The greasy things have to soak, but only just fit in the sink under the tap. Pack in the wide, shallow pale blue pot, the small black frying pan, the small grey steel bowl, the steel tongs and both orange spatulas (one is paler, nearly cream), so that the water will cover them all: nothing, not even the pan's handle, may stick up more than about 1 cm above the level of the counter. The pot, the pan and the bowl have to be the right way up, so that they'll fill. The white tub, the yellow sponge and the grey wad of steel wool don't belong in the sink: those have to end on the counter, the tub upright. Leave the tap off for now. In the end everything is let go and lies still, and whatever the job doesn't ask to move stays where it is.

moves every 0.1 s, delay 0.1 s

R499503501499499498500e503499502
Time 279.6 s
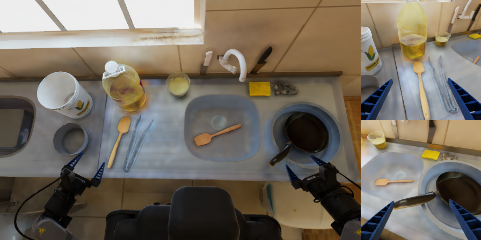C573 R599721272472557577594500534101e594699161 L392723277538527589592500461101e408731177

R497511503495495494500e510497509
R494521506491490488500e519494519
R495526509488486482500e525492527
R498528510487484478500e528488534
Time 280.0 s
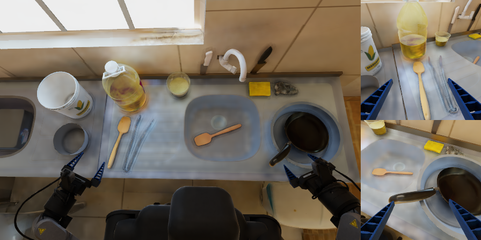C573 R599727273474568569590492542101e599697166 L392723277538527589592500461101e408731177

R505524511487484474500e528484538
R513518512487485471500e526481541
R518509515489486469500e523479542
R521501517492488471500e518478539
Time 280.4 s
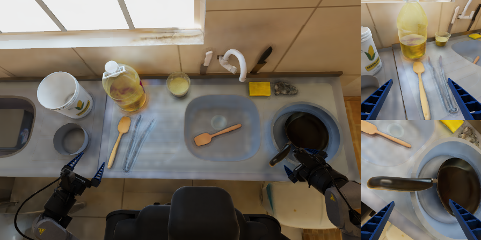C573 R604736277493587548572471563101e610691180 L392723277538527589592500461101e408731177

R520494516494491475500e513480533
R517491513496494480500e508484526
R509493510498496487500e504490516
R502497504499498495500e502496506
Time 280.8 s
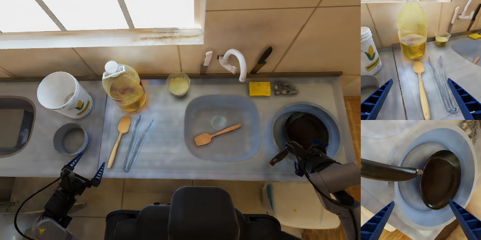C573 R613734282517590541552457574101e615684192 L392723277538527589592500461101e408731177

hold
hold
hold
hold
R501505502500500500460
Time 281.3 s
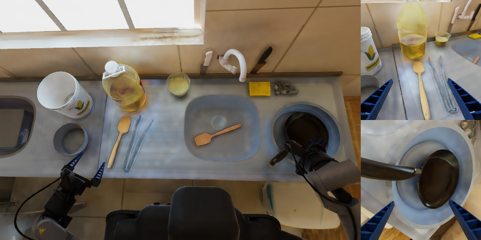C573 R613734283519590540550456574101e616683194 L392723277538527589592500461101e408731177

R501511503500500500460
R502515503500500500460
R502516502500500500465e500484498
R502515502500500500478e500481499
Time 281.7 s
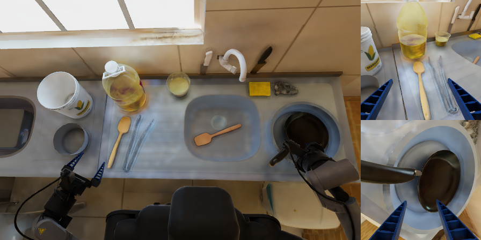C573 R613738285519589541550455574048e616683194 L392723277538527589592500461101e408731177

R504515499498500499492
R504514500
R502509501
R502507501
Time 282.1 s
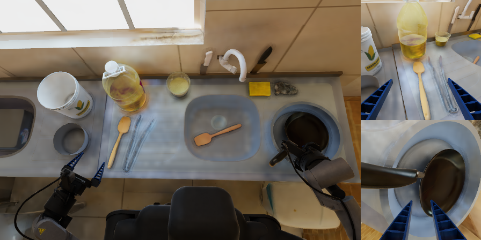C573 R614743285519589540549456575033e616678194 L392723277538527589592500461101e408731177

R502508503
R502509503
R502508502e500493503
R502507502e500493502
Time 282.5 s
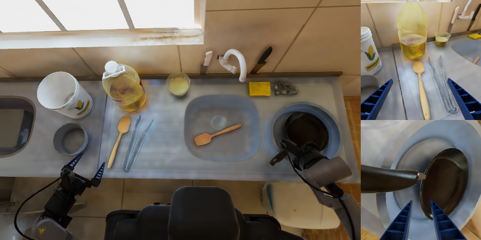C573 R614746286519589540549456575033e616677195 L392723277538527589592500461101e408731177

R503506501
R502506501
R502506502
R502505501
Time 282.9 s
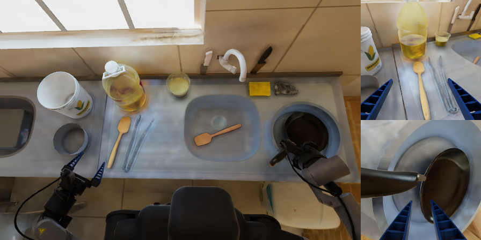C573 R615748287519589540549456575033e616676196 L392723277538527589592500461101e408731177

R502504501
R502504502
R502504502
R501504502
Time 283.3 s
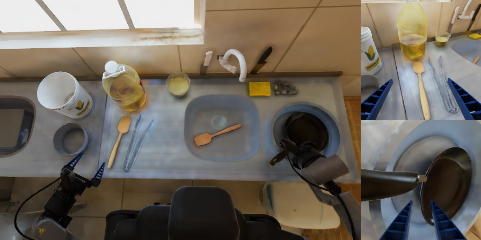C573 R615750288519590540549456575033e616675197 L392723277538527589592500461101e408731177

R501504502
R501504502
R502504501
R502504501
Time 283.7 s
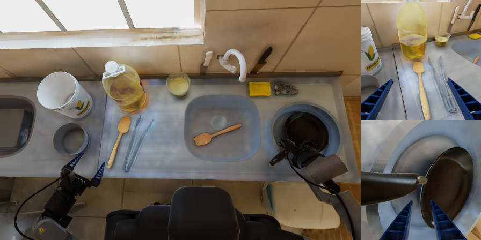C573 R615751288519590540549456575033e617675198 L392723277538527589592500461101e408731177

R502504502
R501503502
R501502501
hold
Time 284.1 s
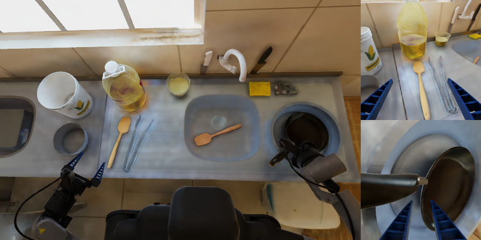C573 R616753289519590540549456575033e617674199 L392723277538527589592500461101e408731177

hold
hold
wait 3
R500500500500500500467
R500500500500500500467
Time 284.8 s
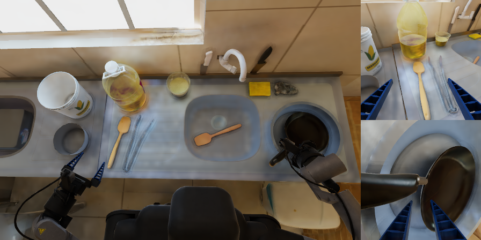C573 R616753289519590540550456575025e617674199 L392723277538527589592500461101e408731177

R500500500500500500483
hold
hold
hold
R500494500502500498497
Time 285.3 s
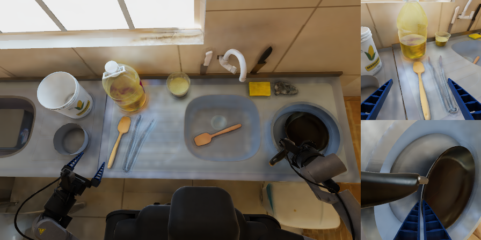C573 R616753289519589540549456575004e617674199 L392723277538527589592500461101e408731177

R500488500503500496497
R499485500503500496498
R499484502504500496498
R500483502505499496498
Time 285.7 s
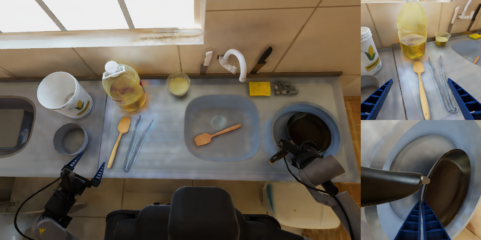C573 R616749289524587543548451573003e616675197 L392723277538527589592500461101e408731177

R500485501504499496498
R499485501504500496498
R498484502504499497498
R498484502504499497498
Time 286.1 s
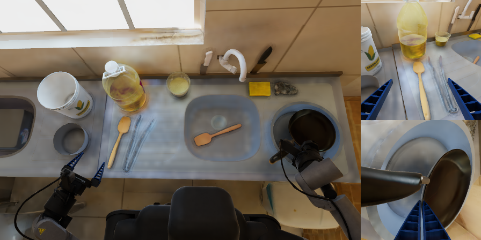C573 R615743289528584547544445571003e616676195 L392723277538527589592500461101e408731177

R498484502504500497498
R497484502504499497498
R498483503505499497498
R499485503504499498498
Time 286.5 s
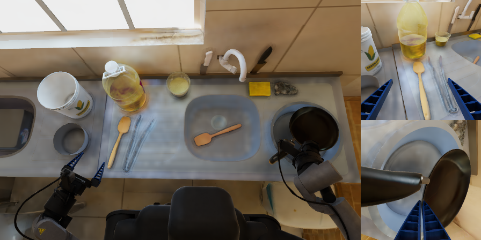C573 R614737289531581551541441569003e616677193 L392723277538527589592500461101e408731177

R498485502504499498498
R497484502505499498498e499494495
R497483503505499498498e499493495
R498484502504499497498
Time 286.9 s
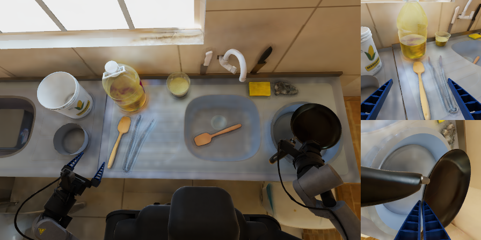C573 R613732290532577555539436566003e615677191 L392723277538527589592500461101e408731177

R497484502504499497498
R497483502505500497498
R498485502504500498498
R499491502
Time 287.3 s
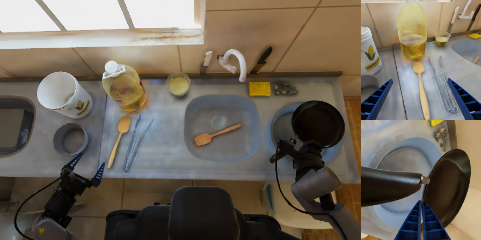C573 R612727290534574558537432564003e615676191 L392723277538527589592500461101e408731177

R501495501e499495497
R501497501e499495497
R500498501
R500498501
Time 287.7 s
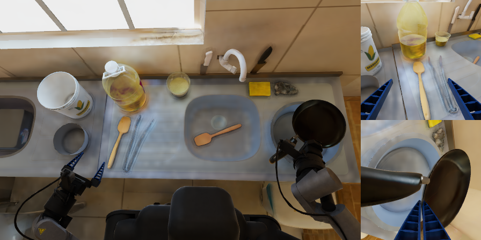C573 R612725290534573559537431563003e615675190 L392723277538527589592500461101e408731177

R500498501
R500498501
hold
hold
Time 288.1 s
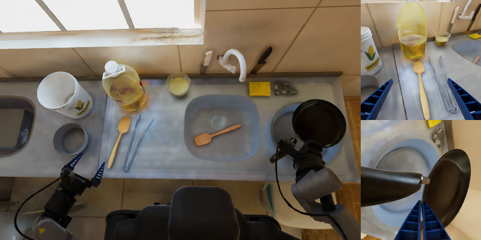C573 R612725290535572560536431563003e615675190 L392723277538527589592500461101e408731177

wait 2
R499500501e500501499
R497502502500499501498e500503500
R492505503500497502498e501506501
R487508504500496504498e501509502
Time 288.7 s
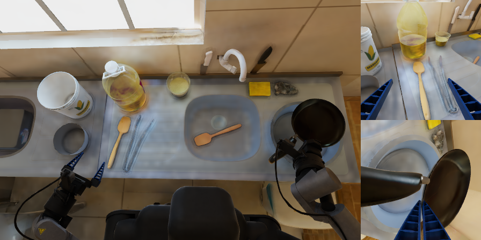C573 R611725291533572560536431563003e615676190 L392723277538527589592500461101e408731177

R483509506499495505498e501511505
R478510508499493506498e502514508
R473511511500492507498e502516510
R468512512499491508498e502517512
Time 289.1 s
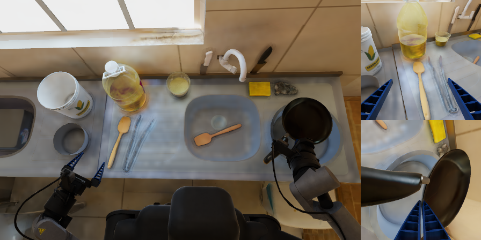C573 R603729294523575562535434567003e615681192 L392723277538527589592500461101e408731177

R462511513499489508498e502518515
R457509514500487508498e501520517
R451508514500485509498e500520519
R446506514501484509498e499520523
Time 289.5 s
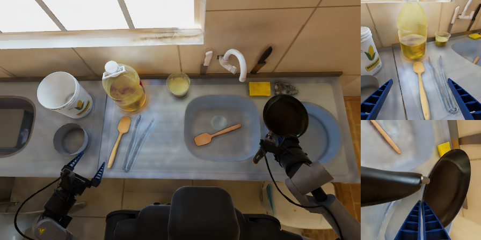C573 R587734299503577564530438573003e616688199 L392723277538527589592500461101e408731177

R441503514501482508498e498519526
R437501511501480508498e497517530
R434498509502479507498e496515531
R432496506502479507498e494513534
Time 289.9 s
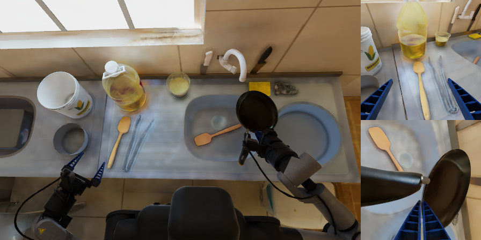C573 R566736304481575563518440578003e616695208 L392723277538527589592500461101e408731177

R431494502502478506498e493510536
R432492498503477504498e491506538
R433491493503476503498e490502539
R435490489504475502498e488499539
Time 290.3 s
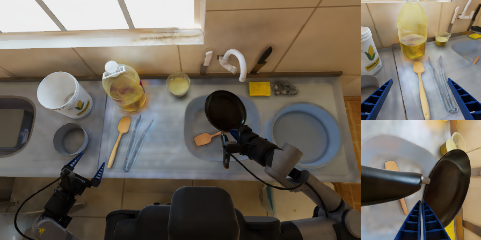C573 R535734306453571553494437578003e613699224 L392723277538527589592500461101e408731177

R439491486504476501498e487495538
R443492483504477499498e486491538
R449494480504477498498e485488537
R455495479504478497498e484485534
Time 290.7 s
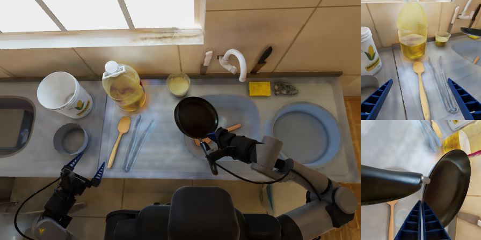C573 R510731300438568538468434567003e609697239 L392723277538527589592500461101e408731177

R462498479504480495498e484482531
R467500479505481495498e484480529
R472502480505482495498e484478525
R479504482504484494498e484477522
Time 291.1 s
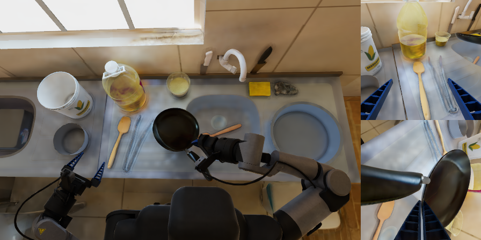C573 R495731291433571523446433551003e603690251 L392723277538527589592500461101e408731177

R484504484504485493498e485477519
R488505487504487493498e485478516
R492505490504489494498e487479513
R495505492504491494498e489480510
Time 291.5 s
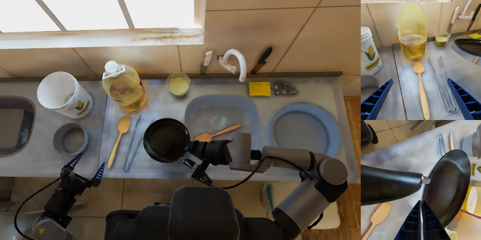C573 R489733285437576514431436534003e597681259 L392723277538527589592500461101e408731177

R497505494503493494498e489482508
R498504495503493495498e491484506
R500503498502495496498e493487504
R500502499501497497498e495491503
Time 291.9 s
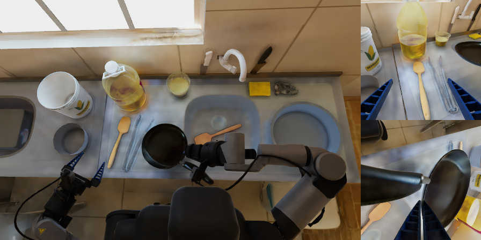C573 R488735283442580510423441523003e594675262 L392723277538527589592500461101e408731177

R500502500e497495501
Re499498500
hold
hold
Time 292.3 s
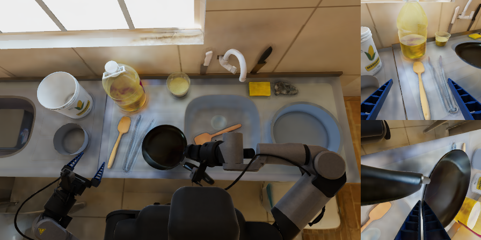C573 R488736282443581510421442521003e592673263 L392723277538527589592500461101e408731177

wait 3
R500506500
R500512500
R501515498
R501516498
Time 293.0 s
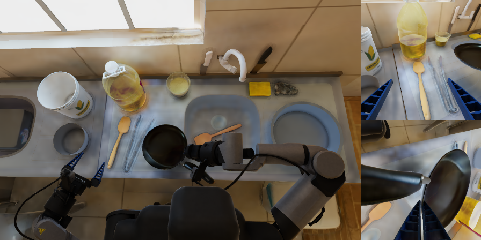C573 R488738283443581510421442521003e592674263 L392723277538527589592500461101e408731177

R500516498
R500516497
R500516498
R500515498
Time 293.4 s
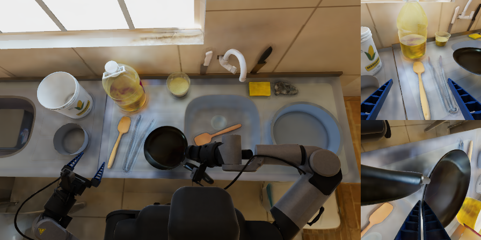C573 R488744283443581510421442521003e592677263 L392723277538527589592500461101e408731177

R500510498
R500509498
R500510499
R500511498
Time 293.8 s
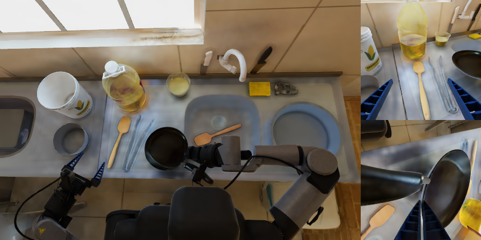C573 R488749283443581510421442521003e592680263 L392723277538527589592500461101e408731177

R500510498
R500510498
R500509499500500500498
R500508499
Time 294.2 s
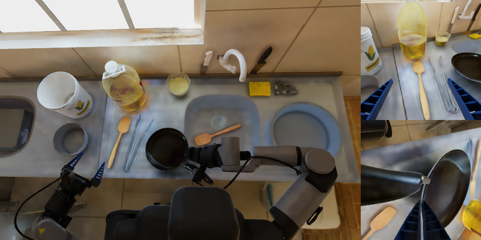C573 R488752283443582510421442521003e592682263 L392723277538527589592500461101e408731177

R499507498
R499506498
R499506498
R500505499
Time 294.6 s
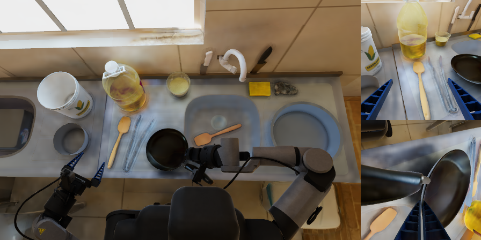C573 R488755283443581511421442521003e592683263 L392723277538527589592500461101e408731177

R500505498
R500505498
R500505498
R499504499
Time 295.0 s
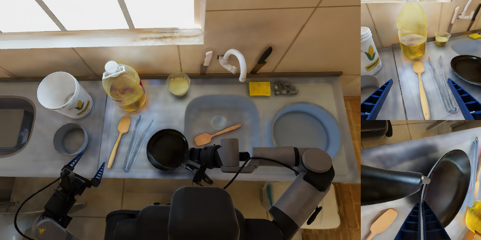C573 R488756283443582511421442521003e592684263 L392723277538527589592500461101e408731177

R499504499
R499505498
R500505498
R500505498
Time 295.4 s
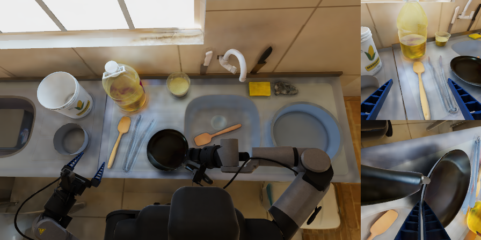C573 R488758283443582511421442521003e592685263 L392723277538527589592500461101e408731177

R500505499
R499504498
R500503498
R501503498
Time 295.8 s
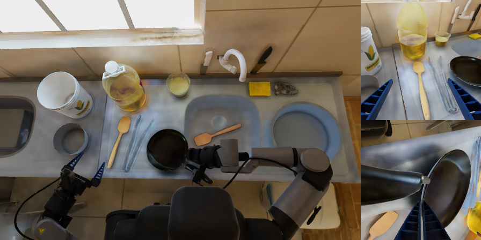C573 R488759283443581511421442521003e592686263 L392723277538527589592500461101e408731177

R501503498
R501503498
R501503498
R501502498
R501502498
R501502499
R501502499
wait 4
R501500500500500499528
R500500500500500499528
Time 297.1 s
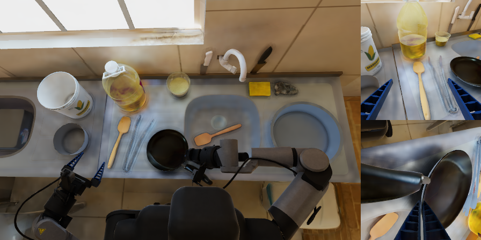C573 R488760282443582510421443521007e592687263 L392723277538527589592500461101e408731177

R497497501501500501518
R498497502
R499497501
R500498500
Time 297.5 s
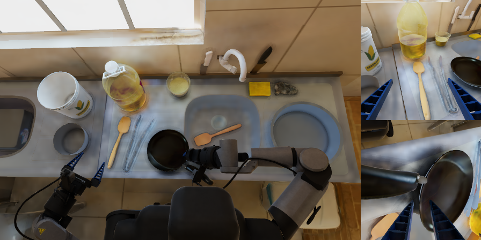C573 R488760282443582510421443521029e591687264 L392723277538527589592500461101e408731177

R500499501
R503495500
R507490500
R508487500
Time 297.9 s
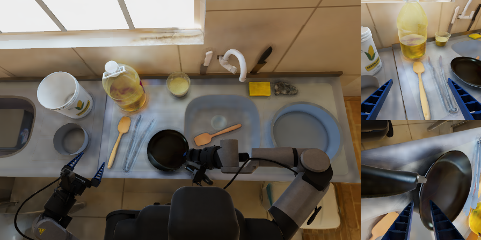C573 R489758282443582510421443521029e592685263 L392723277538527589592500461101e408731177

R508487500
R509488499
R509488499
R509488500
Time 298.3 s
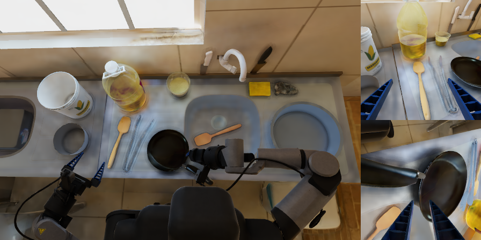C573 R492753281443582510421442521029e596681260 L392723277538527589592500461101e408731177

R509488500
R505493500
R502497500
hold
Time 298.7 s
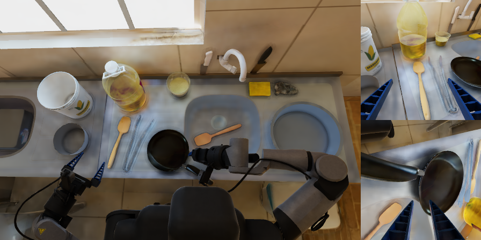C573 R495750281443582510421442521029e598678258 L392723277538527589592500461101e408731177

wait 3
R501502503500501499500e499500501
R505508512498505497500e495502504
R510517523495510494500e491504508
R515524532492515491500e487506512
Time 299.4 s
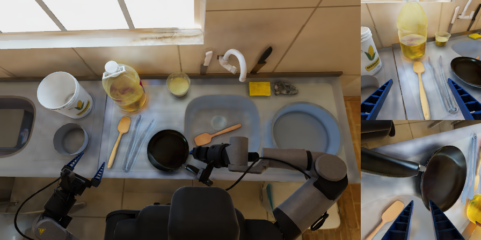C573 R497752285446584512421445527029e597679259 L392723277538527589592500461101e408731177

R519528537491518489500e483507514
R523531539490521488500e481508515
R527533539489523487500e478508515
R530532536490524486500e477508515
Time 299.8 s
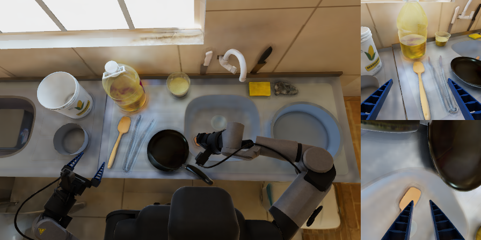C573 R505762297461591512424461551029e591681264 L392723277538527589592500461101e408731177

R532529532491525486500e476507514
R531525527491524486500e475506513
R530521522492522487500e476506512
R525516517493520489500e478506509
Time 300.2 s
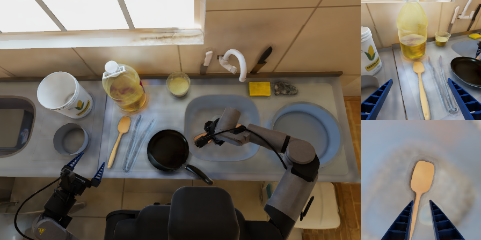C573 R519774310484598507443485581029e582684270 L392723277538527589592500461101e408731177

R522512512495516490500e481505507
R515508508497512492500e485503506
R509505504498507496500e490502503
R503502502499502499500e496501501
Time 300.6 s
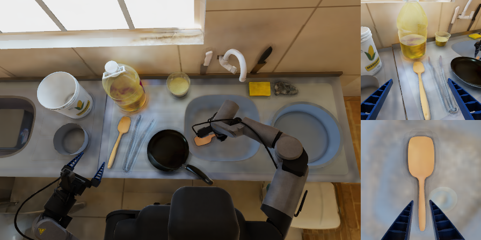C573 R529779316499600501464499593029e575686274 L392723277538527589592500461101e408731177

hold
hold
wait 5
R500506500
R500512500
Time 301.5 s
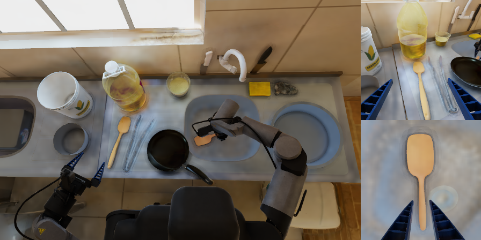C573 R529779316500600500465500594029e574686274 L392723277538527589592500461101e408731177

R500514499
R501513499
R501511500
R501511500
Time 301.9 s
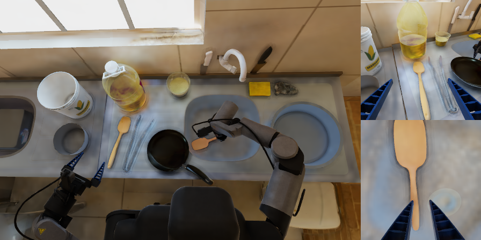C573 R529783316500600500465500594029e573688274 L392723277538527589592500461101e408731177

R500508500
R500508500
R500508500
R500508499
